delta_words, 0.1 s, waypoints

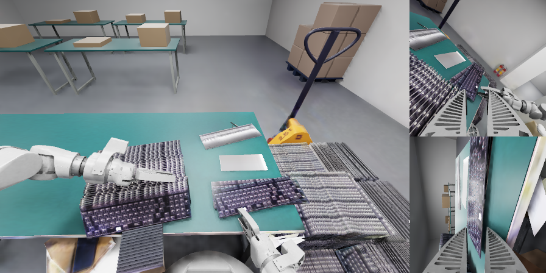R 141 639 270, -28 36 89, 11 93 -34, 39. L -119 471 329, 92 38 12, 36 -64 -68, 45. Base. Camera 675, 0 66 75, 100 0 0

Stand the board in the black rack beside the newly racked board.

R left 2 down 3 away 8 tipaway 0 open 1 L right 9 up 2 away 5 tipnear 3 ccw 2 tipright 2 open 5 B500500500
